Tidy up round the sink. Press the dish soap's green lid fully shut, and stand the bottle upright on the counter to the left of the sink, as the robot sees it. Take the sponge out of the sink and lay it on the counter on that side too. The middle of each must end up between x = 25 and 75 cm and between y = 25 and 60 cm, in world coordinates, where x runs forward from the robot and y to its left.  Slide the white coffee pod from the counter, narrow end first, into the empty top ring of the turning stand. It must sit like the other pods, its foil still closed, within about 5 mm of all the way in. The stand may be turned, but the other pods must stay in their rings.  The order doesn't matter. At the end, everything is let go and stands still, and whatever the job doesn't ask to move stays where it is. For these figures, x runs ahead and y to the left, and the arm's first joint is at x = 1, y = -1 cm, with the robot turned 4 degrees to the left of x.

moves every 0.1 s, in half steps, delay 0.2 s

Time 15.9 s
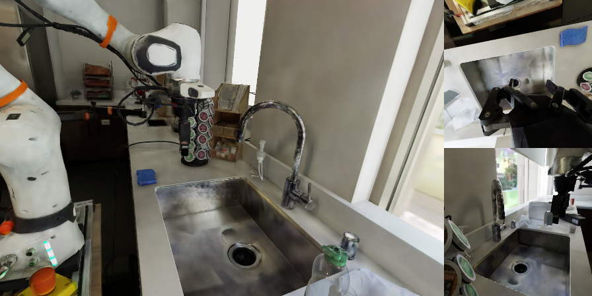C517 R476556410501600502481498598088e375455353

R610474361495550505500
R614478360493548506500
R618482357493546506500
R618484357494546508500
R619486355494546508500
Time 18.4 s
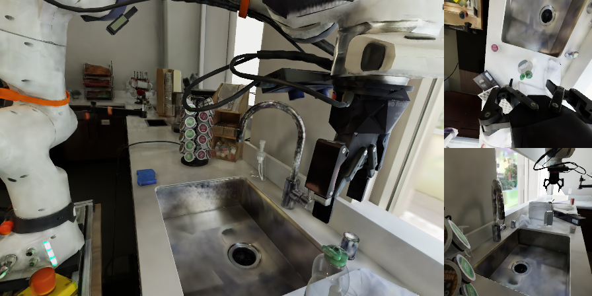C517 R544539317501600500579499561088e432460362

R509512496
R508506498
hold
hold
R496496501
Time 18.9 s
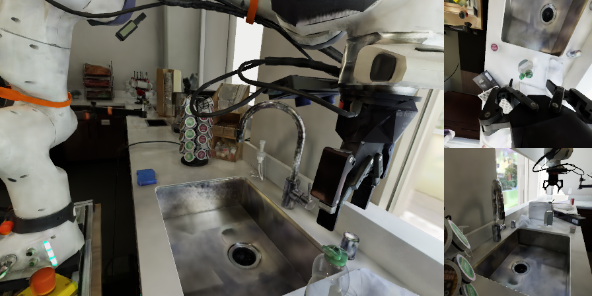C517 R545541316499600500580501560088e435461362

R496496501
R495498503
R495498503
R495498503
R495498503
R495498503
R495498503
R497500503
R497500503
R497502503
R497502503
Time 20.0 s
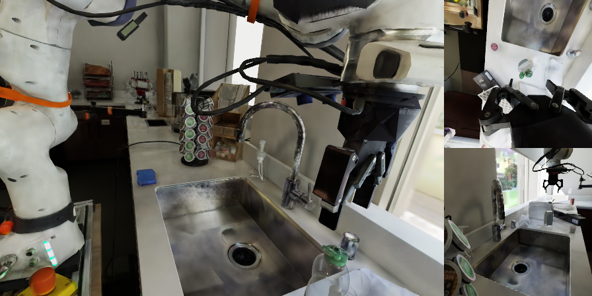C517 R546541316499600500580501560088e435461362

R497502503
hold
hold
hold
hold
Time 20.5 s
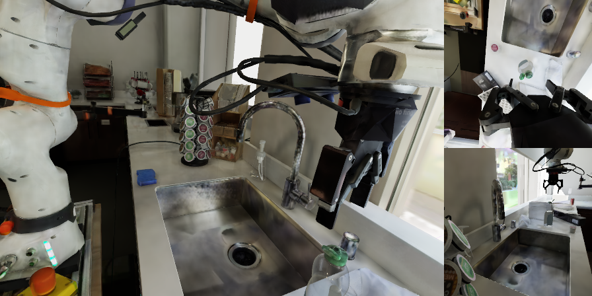C517 R545541316499600500580501561088e435461362

R503500497
R505516497500494498500
R509532494500488498500
R509550494500490498500
R511560493500492498500
R513562495
R515556495
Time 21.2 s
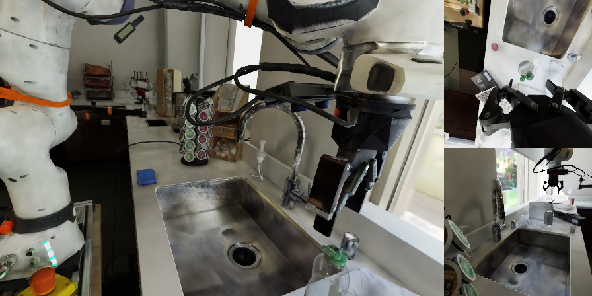C517 R544544316499600501577501564088e435461362

R518548496
R518534496
R518528496
R518526496
R518528496
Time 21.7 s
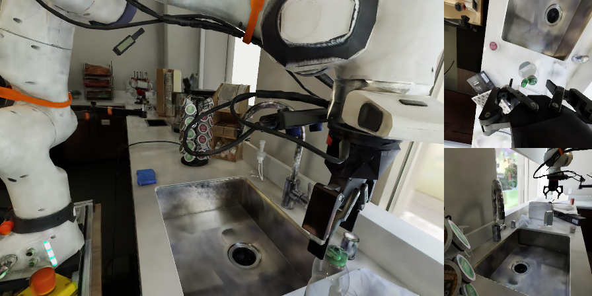C517 R544552316499600501576501565088e436462362

R518530496
R518532496
R518526496
R518520496
R518514496
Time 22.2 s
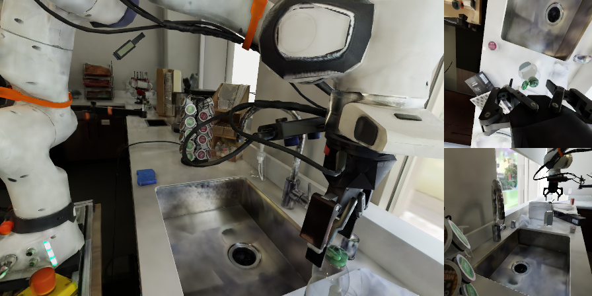C517 R544555316499600501576501565088e436462362

R518512496500498498460
R516510497500498498460
R511508495500498498460
R509502494500500500460
R505498495500500500460
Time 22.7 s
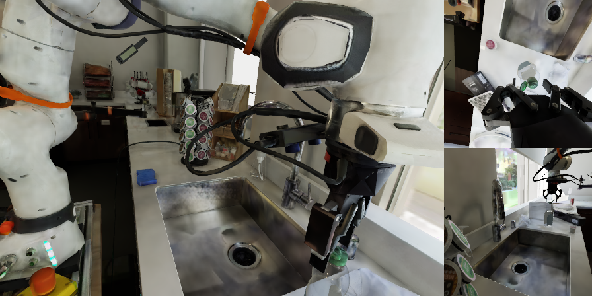C517 R545557316500600500575500566069e437462362

R503496495500500500460
R500498498500500500460
R497502497500500502466
R495502497500500502470
R496502499498500502470
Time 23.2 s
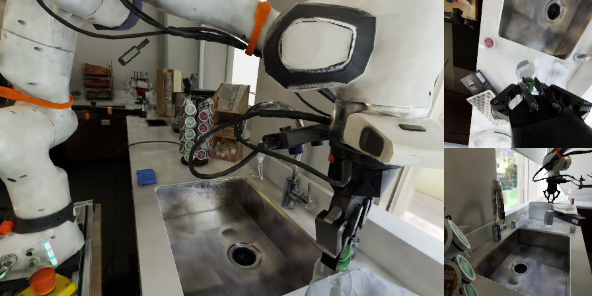C517 R546557316501600500575499566030e438463362

R496502499498500502470
R496502499
R496502499
R496502499
R496502499
R496502499
R496502499
R496502499
R496502499
R496502499
R496502499
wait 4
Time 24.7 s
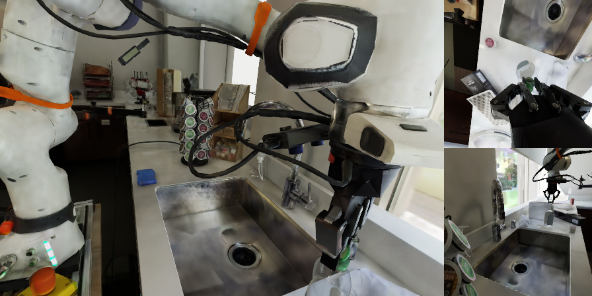C517 R546557316500600500575500566030e438463362

R498486500
R498472500
R487452517500498500490
R481430535502496498490
R464428576501488496490
R443428613502482491490
R420436645504476491490
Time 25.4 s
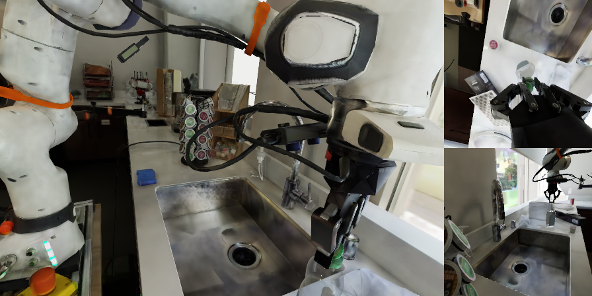C517 R543556317496600499573504568030e436462362

R401444663506474490490
R392450668508474488490
R390454666507474486490
R391458664507476484490
R395462661507476484490
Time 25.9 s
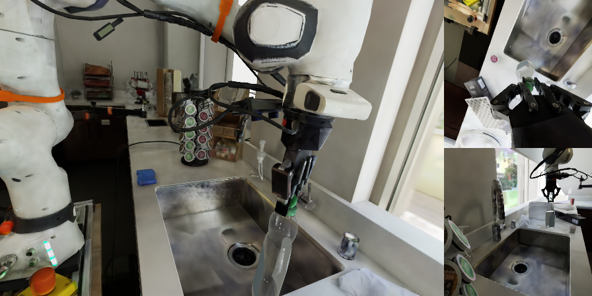C517 R531551340493600498561506579030e421455365

R396466658506478482490
R398468656506478482490
R400470656506480482490
R401470653507482484490
R403472653505484485490
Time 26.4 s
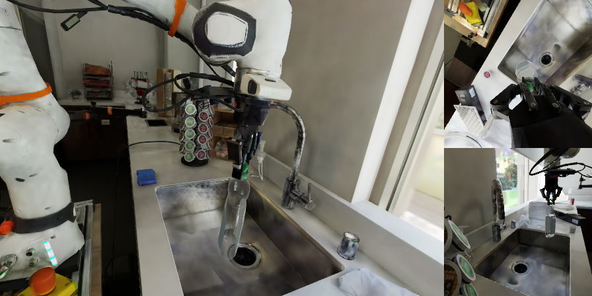C517 R512550368493600498547505588030e401451363

R405472652507484484490
R403474653507484484490
R403474653509486486490
R401476655511488487490
R402476657512488489490
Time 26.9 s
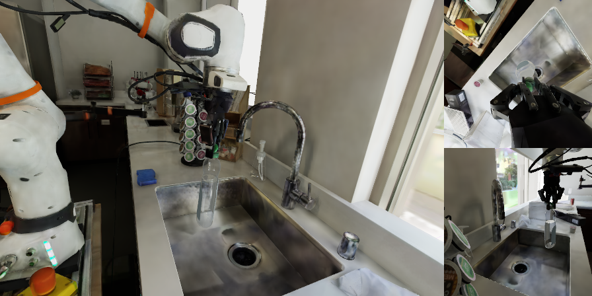C517 R495549395495600495535507593030e388451361

R402478657512488489490
R404478659512490491490
R404478659514490491490
R404480659515490493490
R406480658515490493490
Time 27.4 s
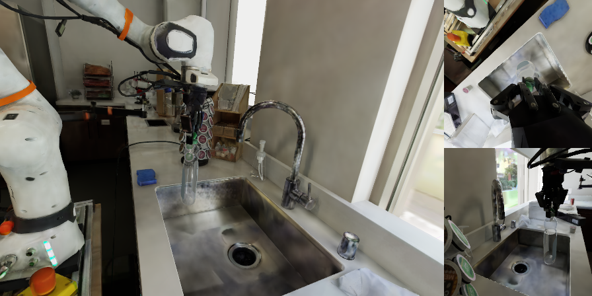C517 R477550423497600494524507597030e383452361

R409482660513490495490
R413482661513490495490
R416480664514490497490
R426480656514492499490
R432480646512494499490
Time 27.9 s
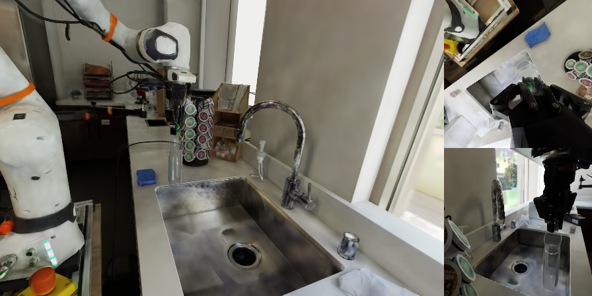C517 R458550448499600494515506599030e383452363

R450494618513496501490
R462508597513498501490
R478512568513502501490
R489510550513504501490
R494496538512504499490
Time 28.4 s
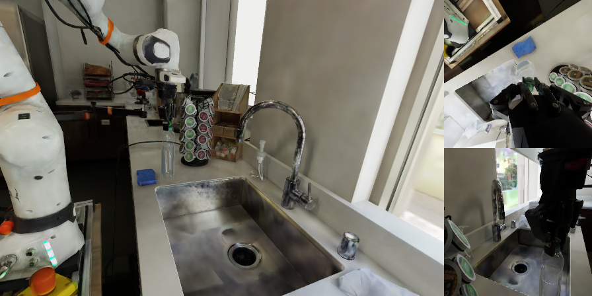C517 R447553466500600495508505600030e388451370

R497484531512504499490
R496476530512504497490
R496472528514504497490
R496472528514504497490
R496472528514504497490
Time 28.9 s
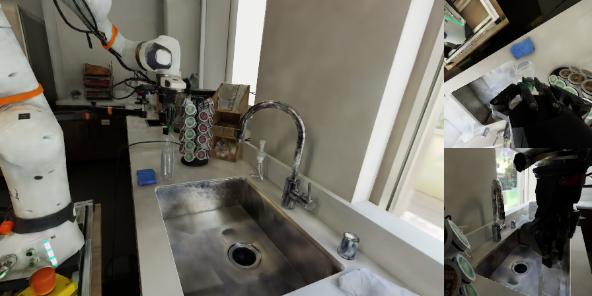C517 R447557468499600494508506600030e391451373

R493474522510504498490
R492480512508504498490
R493486504
R496494499
R499500494
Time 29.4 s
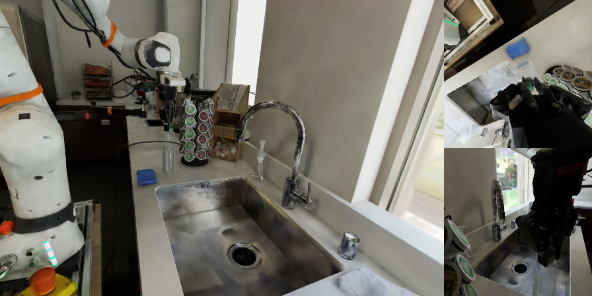C517 R446554472500600499509501600030e390451372

R501506494
R501508494
R501506496
R502504498
hold
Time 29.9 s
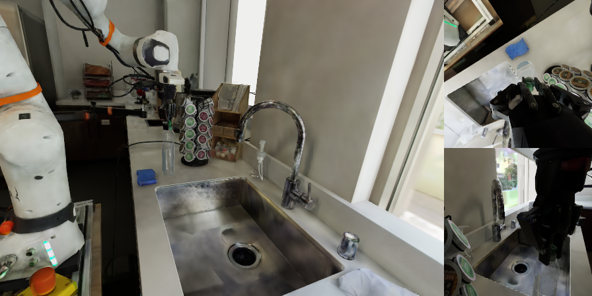C517 R446553472500600500510500600030e389451371

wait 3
R502508500
R502520500
R502528500
R500532500
R500526502
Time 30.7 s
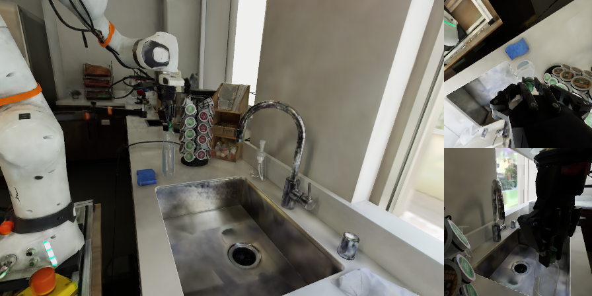C517 R446554471500600501510499600030e389451371

R501518504
R501512506
R502508508
R500508508
R499508506
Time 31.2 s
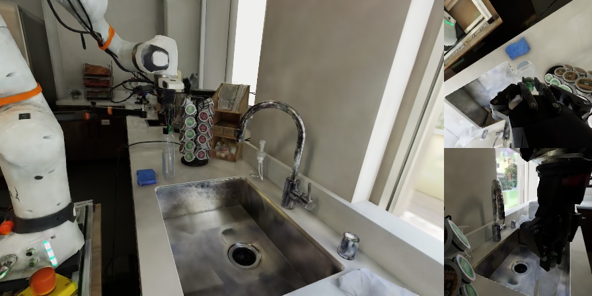C517 R446557471501600501510499599030e389451371

R499508506
R501508506
R501508504
R502508502
R502508500
R502508498
R502506498
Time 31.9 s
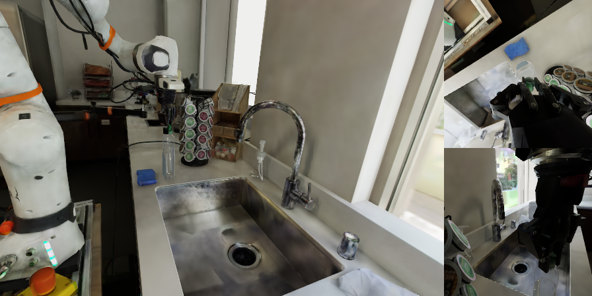C517 R446557472500600501510499600030e390451372

R502506498
R501506496498500500532
R501506496498500500532
R501506496498500500532
R501504496498500500524
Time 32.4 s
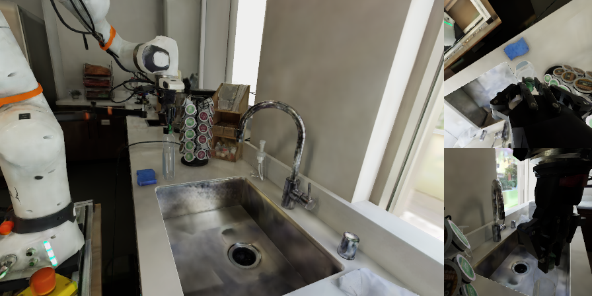C517 R446557472500600501510499599034e390451372

R502500498500500498514
R503494497
R503494497
R503494497
R501496496
